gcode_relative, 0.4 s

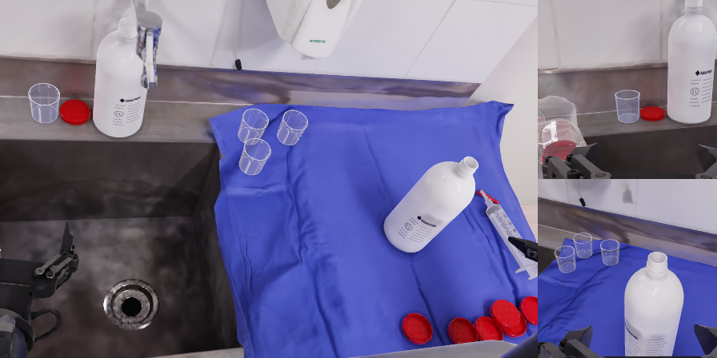R 301 -451 535, 75 31 -59, 40 -92 2, 89. L 417 221 389, 95 -14 -27, -15 -99 -2, 89. Camera -3 185 1121, 52 -34 -78, -19 -94 28

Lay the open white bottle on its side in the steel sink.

T1 G91 G1 X30.0 Y5.0 Z-3.6 A3.3 B-7.0 C-4.0 S89.4
